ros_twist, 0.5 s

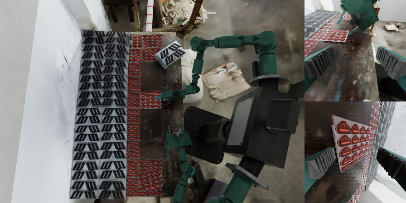R 463 -83 67, 68 30 -67, 62 26 74, 80. L 302 88 133, 40 -76 -50, -89 -47 0, 80. Camera 408 244 1471, 8 -20 -98, -94 -34 0

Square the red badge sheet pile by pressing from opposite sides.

right_twist: {linear: {x: 0.024, y: -0.109, z: 0.136}, angular: {x: 0.00, y: 0.00, z: 0.00}}
right_gripper: {position: 0.080}
left_twist: {linear: {x: 0.000, y: 0.000, z: 0.000}, angular: {x: 0.00, y: 0.00, z: 0.00}}
left_gripper: {position: 0.080}
